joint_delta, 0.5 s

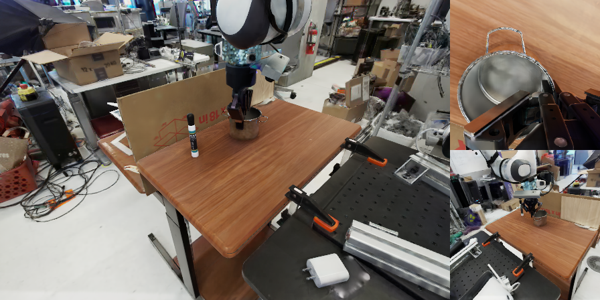R joints 14 30 -7 -119 6 149 -26, 580 73 54, -1 0 -100, -49 87 0, 4. Camera 199 449 347, 63 -52 -58, -65 -76 -2

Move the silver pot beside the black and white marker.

R499510501516501495498496
